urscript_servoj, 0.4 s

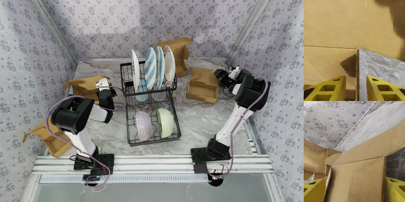R joints -32 123 63 30 -53 36, 487 -448 70, 86 41 -31, -4 -55 -83, 61. L joints -20 104 27 67 -31 -8, 420 259 117, 96 24 -15, 24 -97 3, 20. Camera -141 9 852, 50 -3 -86, -6 -100 -1
servoj([-0.5594, 2.1539, 1.1060, 0.5178, -0.9250, 0.6331]) # right
rq_move(89) # right
servoj([-0.3425, 1.8098, 0.4798, 1.1608, -0.5466, -0.1329]) # left
rq_move(201) # left

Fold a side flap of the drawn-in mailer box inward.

servoj([-0.5869, 2.0789, 1.0079, 0.8024, -1.0452, 0.4205]) # right
rq_move(91) # right
servoj([-0.3231, 1.7992, 0.4597, 1.1875, -0.4767, -0.0944]) # left
rq_move(36) # left
